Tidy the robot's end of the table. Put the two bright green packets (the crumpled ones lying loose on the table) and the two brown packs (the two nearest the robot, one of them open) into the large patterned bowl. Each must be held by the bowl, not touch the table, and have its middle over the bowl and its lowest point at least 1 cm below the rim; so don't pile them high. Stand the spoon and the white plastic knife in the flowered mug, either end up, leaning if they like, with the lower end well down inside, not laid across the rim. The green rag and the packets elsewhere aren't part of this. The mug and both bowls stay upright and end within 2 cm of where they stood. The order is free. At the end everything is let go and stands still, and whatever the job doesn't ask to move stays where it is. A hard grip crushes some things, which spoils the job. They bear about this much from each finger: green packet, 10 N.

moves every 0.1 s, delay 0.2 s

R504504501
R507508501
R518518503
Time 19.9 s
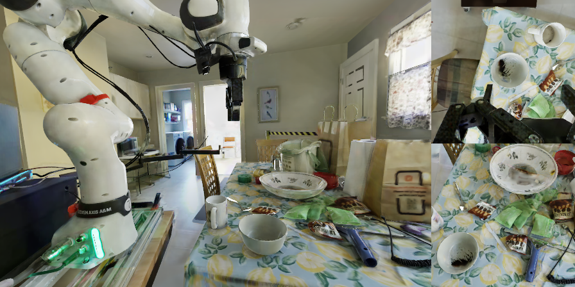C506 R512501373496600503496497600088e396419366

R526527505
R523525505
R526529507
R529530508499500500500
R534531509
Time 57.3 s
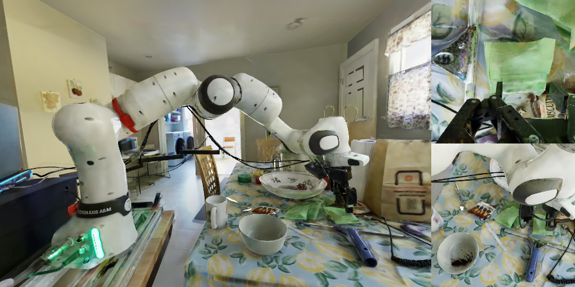C506 R618586406514599498517500599065e498480385

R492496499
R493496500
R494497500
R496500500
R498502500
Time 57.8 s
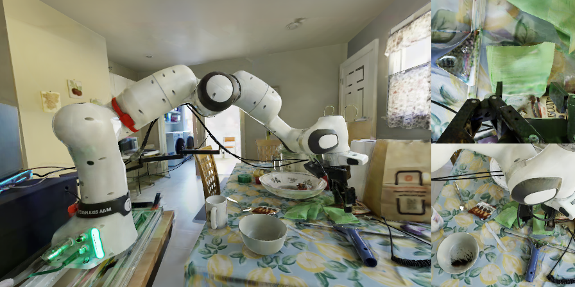C506 R616585406513599498517500599065e498478385

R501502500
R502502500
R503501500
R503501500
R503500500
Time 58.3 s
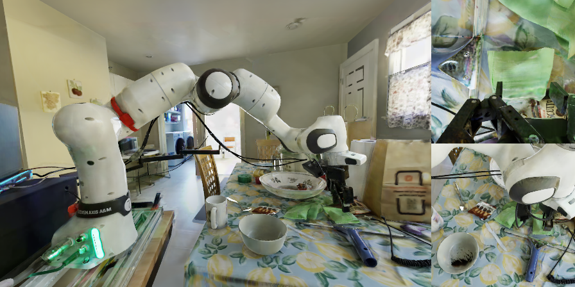C506 R615585406512599498517500599065e498476385

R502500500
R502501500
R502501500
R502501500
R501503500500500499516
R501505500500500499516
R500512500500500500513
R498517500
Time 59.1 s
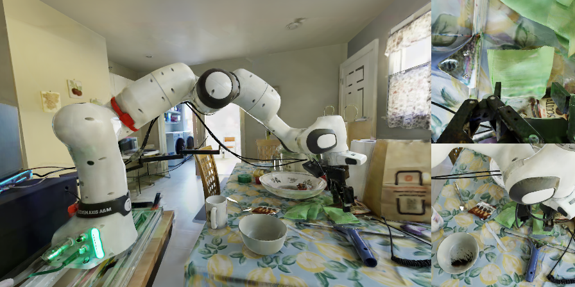C506 R616585406513599498517500599077e498477385

R499517500
R501517501
R502516501
R503514501
R505514501
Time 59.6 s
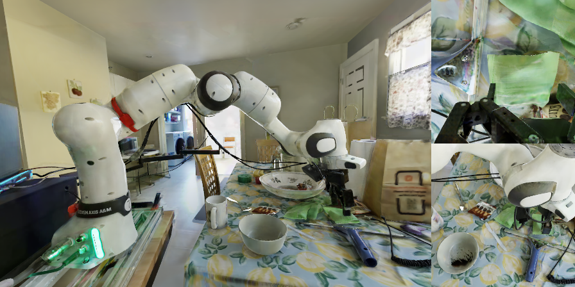C506 R614589405512599497517501599081e498478385

R505511501
R506511502
R507511501
R507509501
R507507501
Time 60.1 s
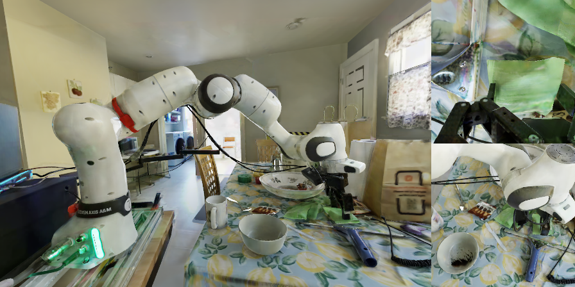C506 R614592405512599497517501599081e498480386

R506506501
R506505501
R505504501
R505504501
R504504501
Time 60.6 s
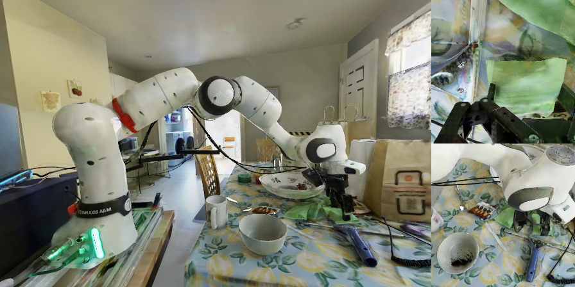C506 R615593405512599497517501599081e499481386

R503503501
R502502500
hold
hold
hold
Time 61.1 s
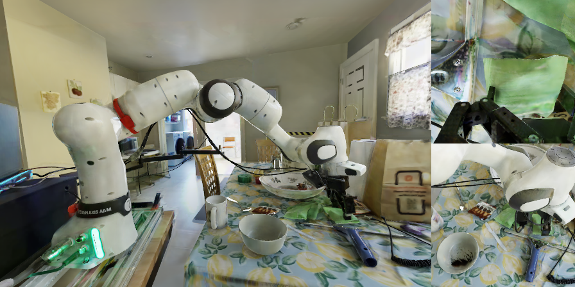C506 R616594406513599497516501599081e499483386

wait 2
R498500501
R498500501
R498500501
R498500501
R498500501500500500484
R498500501500500500484
R498500501500500500488
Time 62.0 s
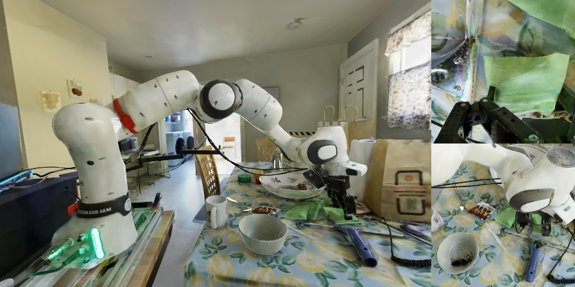C506 R616594405513599497517500599077e499483386

R498500501
R498500501
R498500501
R498500501
R498500501
R498499501
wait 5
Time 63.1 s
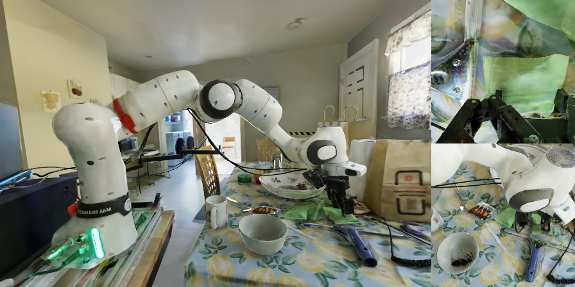C506 R616594406513599497517500599065e499483386

R501498499
R501498499
R501499499
hold
hold
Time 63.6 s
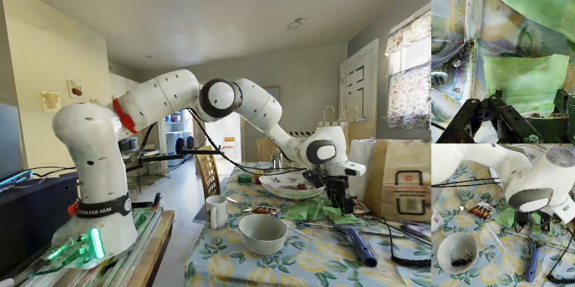C506 R615594406513599498517500599065e499482386

hold
R501498499
R502497499
R503494498
R503492498
R503492498
R502493497
R501495497
R500498497
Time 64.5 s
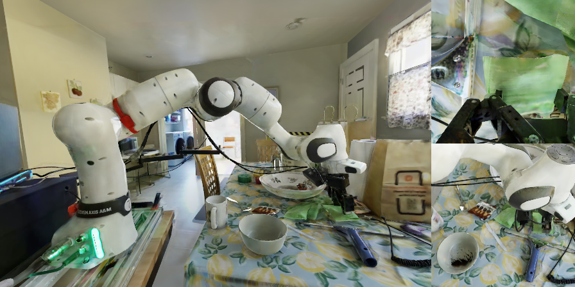C506 R617592406514599498517500599065e499482386

R499499496
R499500496
R499500496
R499500497
R500499498
hold
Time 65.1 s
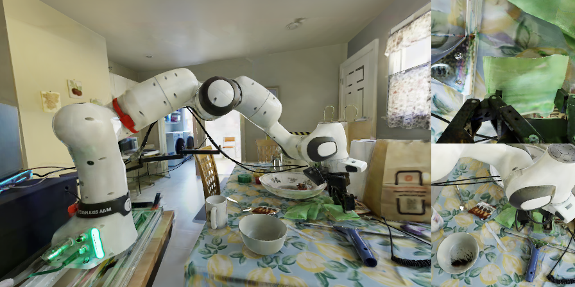C506 R616591406514599498517500599065e499481385

hold
R502499500
hold
hold
R501502500
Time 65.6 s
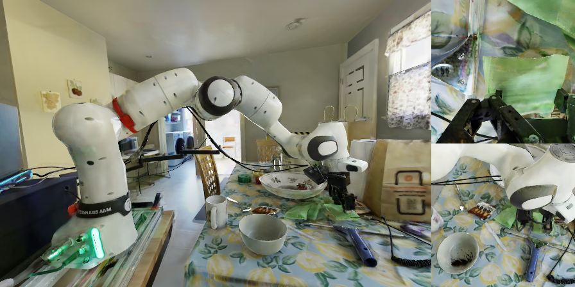C506 R616591405513599497517500599065e499481385

R501502500
R501502500
R501502500
R501497502500497500500
R500492504500496500500
R499477510500490499500
R498463515500486498500
R495444523500480497500
R491431527500476496500
R484430533499473496500
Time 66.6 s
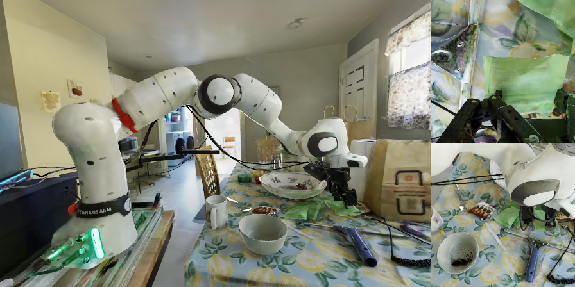C506 R619583409516599499506500600065e498477386

R479435537499472496500
R475452540498473496500
R474468541497475496500
R476480537497479496500
R479490539497480495500
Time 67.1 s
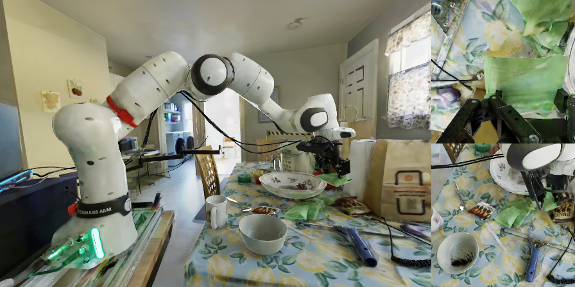C506 R617560423521598506474500597065e493465387

R481495541498481494500
R482498543498481494500
R485498533498486495500
R486500533498486494500
R487501536498485493500
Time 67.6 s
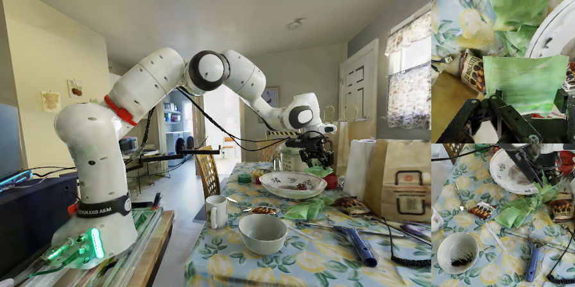C506 R611559440524597509453503588065e490461390

R485502541498483493500
R487502534499486494500
R487505535499486494500
R488508536498485493500
R488511541498483492500
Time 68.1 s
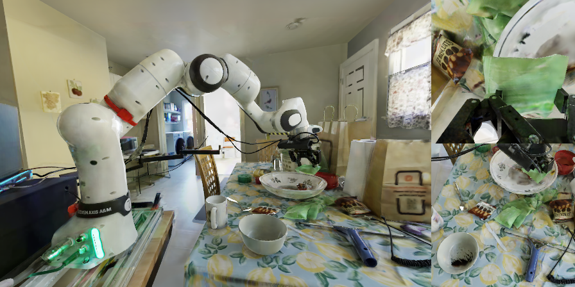C506 R607560453527596511440508579065e489461394

R491511535498486493500
R491514537499486493500
R492516539499485493500
R491517543498483492500
R494514536499486493500
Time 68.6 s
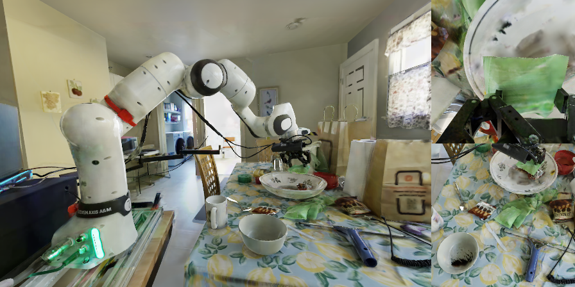C506 R602564466530594513427514567065e488463399

R495515539499486492500
R496516541499485492500
R496517542499484491500
R497523540499486492500
R499527535499488493500
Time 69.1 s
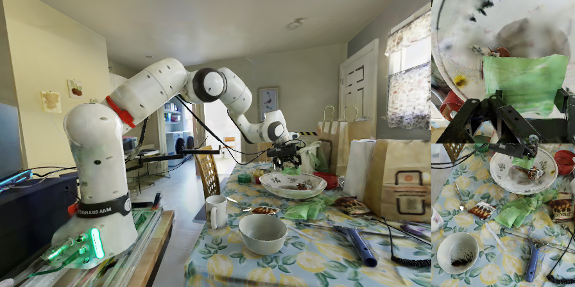C506 R598569479533593516418520553065e488468404

R503531527500492494500
R507531519501495495500
R509524513501497496500
R510521509501497496500
R509517508501498496500
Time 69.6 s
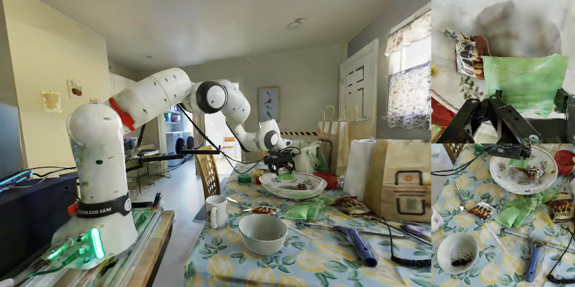C506 R596580486534592517414523546065e488476408

R508515508501498496500
R507514508501498496500
R507511508501498496500
R506510508501498496500
R506510508501498496500
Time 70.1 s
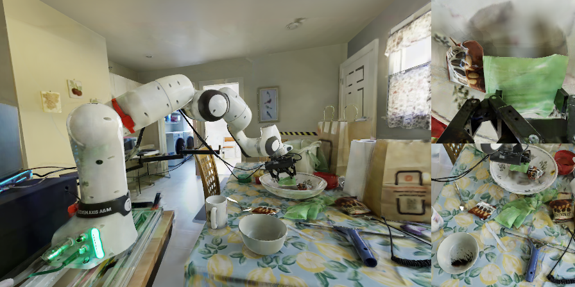C506 R597586487534592518414523545065e489482408

R506510507501498496500
R505509507501498496500
R505506507501498496516
R505504507501498496516
R504502506500498496513
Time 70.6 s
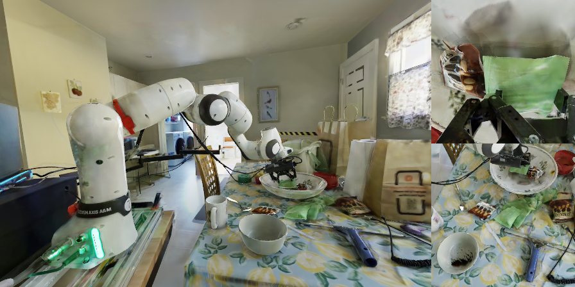C506 R597589487534592518414523545068e490485409

R504501506500498496500
R504501506500498496500
R503501506501498496500
R503502505501499497500
R502502502
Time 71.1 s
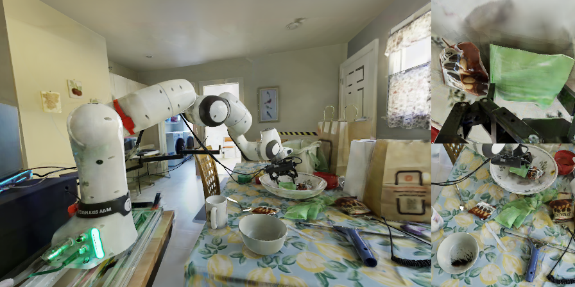C506 R598589488536592518414525544082e490486409

hold
hold
hold
hold
hold
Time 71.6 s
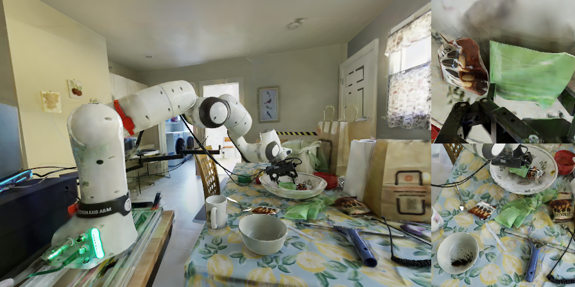C506 R598590489537591519414526544082e490487409

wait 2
R497495499
R496490498
R492475494
R487461490
R480449472498503505507
R474443454497505508507
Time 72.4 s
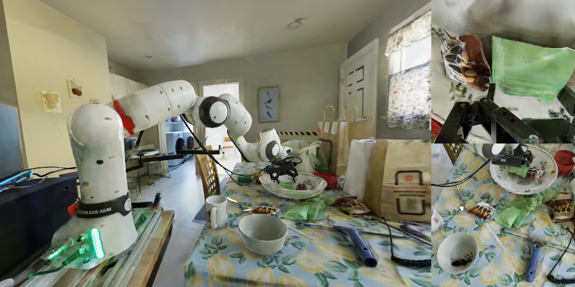C506 R599586489539590520414527544082e489483408

R472451442497507511505
R468463437497507513500
R465473440497507514500
R465484455498505513500
R465488458498505512500
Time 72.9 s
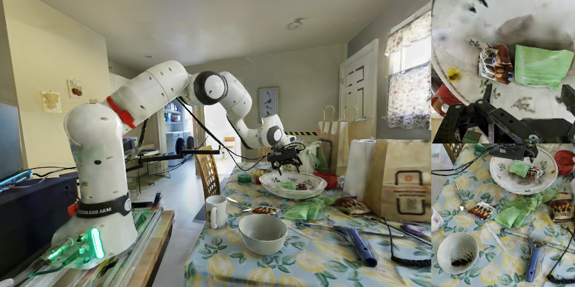C506 R598570473535593515416523550088e488466402

R466490458499504512500
R467490454499505513500
R471490462499504511500
R471490460499503511500
R470492460499503511500
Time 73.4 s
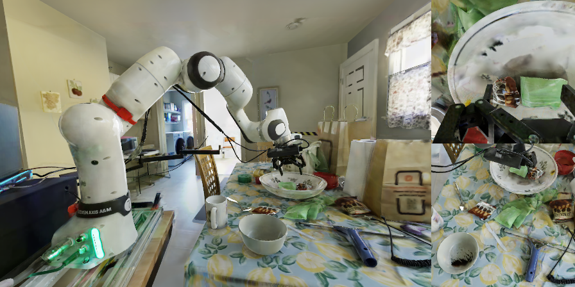C506 R593568458526596510419516556088e486456395

R469493456499503512500
R472493464500502510500
R473494463500502510500
R472496462499503510500
R470498458499503511500
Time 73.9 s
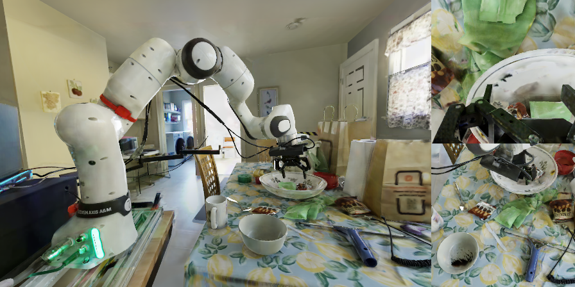C506 R589568443519598506422511562088e485451389

R473497466500502510500
R474499465500503509500
R474502464499503510500
R474503463499503510500
R476502468499502509500
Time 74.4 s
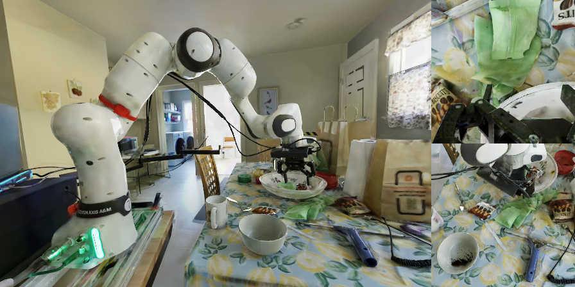C506 R585571428510599502426506567088e484448384

R478503474500502507500
R480503480501501507500
R480503484501501506500
R482502487501500506500
R483501490501500505500
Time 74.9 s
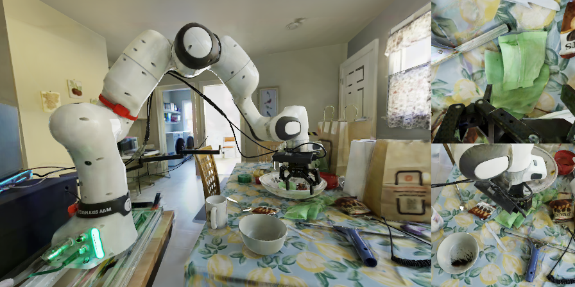C506 R581575417504600499429504570088e484448381

R485500493501499505500
R486501496502499504500
R487503499502499504500
R488505500502499503500
R489505501503499503500
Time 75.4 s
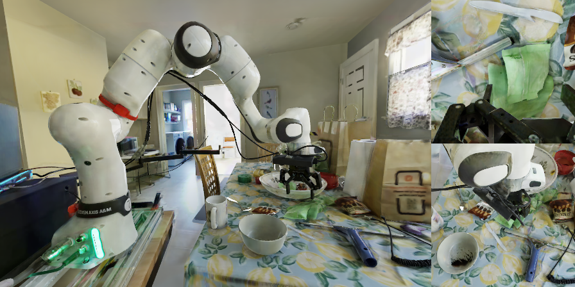C506 R580577414502600497430503571088e485448381

R491504502503498503500
R493502503503498502500
R493500504503498502500
R494499504503498502500
R494499504503498502500
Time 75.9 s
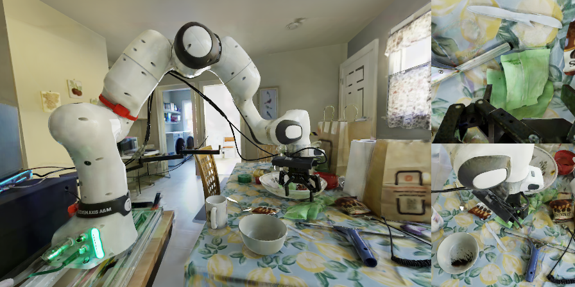C506 R578579413501600497430503571088e485448380

R494499504503498502500
R494499503502499502500
R495499502
R496498501
R497498501
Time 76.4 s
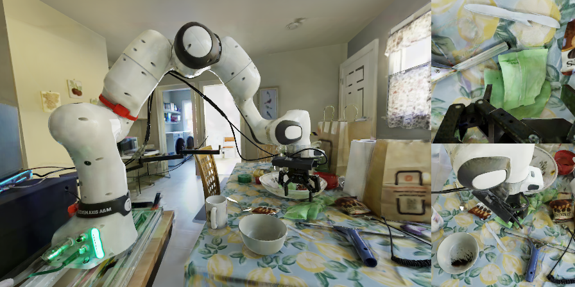C506 R578579414500600499429501571088e485448380

R497498501
R498498500
R498498499
R499498499
R499497499
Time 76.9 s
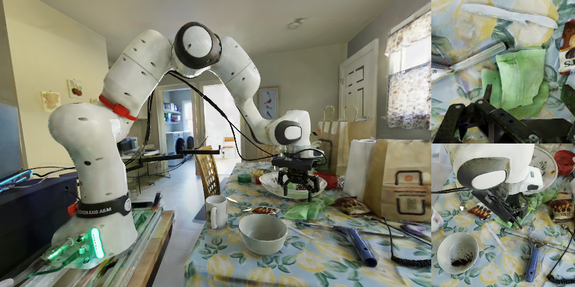C506 R577579414499600499429500570088e485448380

R499497500
R499498500
hold
hold
hold
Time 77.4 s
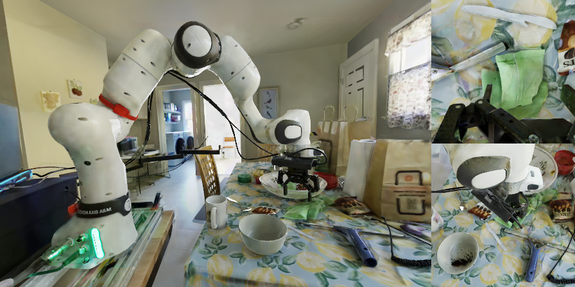C506 R577578414499600499429500570088e485448380

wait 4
R501504500
R501507500
R501518501500499499500
R502528501
R504536502
R506539502
R508534502
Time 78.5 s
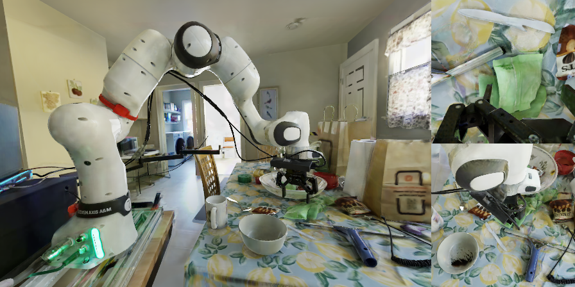C506 R575582414498600499429499570088e485449380

R510530501
R511525500
R513522500499499497500
R513520500499499497500
R514519501499499497500
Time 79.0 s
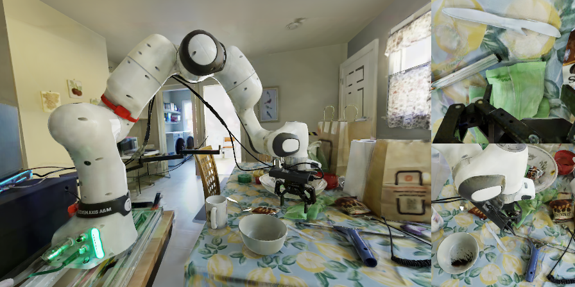C506 R573591414497600500429498570088e488453381

R514519501499498497500
R513519501499498497500
R513519500499498497500
R513517500499498497500
R513517500499498497500
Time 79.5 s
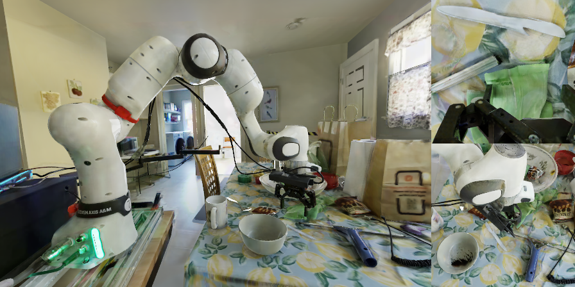C506 R574593414497600501429497571088e489454381

R512517500499498498500
R512517500499498498500
R510516500
R507515500
R504511500
R501511500
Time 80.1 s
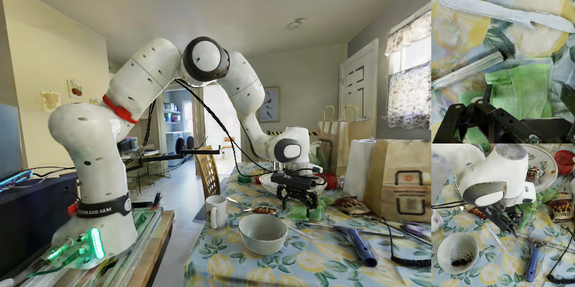C506 R576595414499600501428499570088e490456381

R500511499
R499511499
R499511499
R499511499
R499511499
R499511499
R499511499
R499511499
R499511499
R499508499
R499506500
R499499500
R500493500
R502492500
R504491500
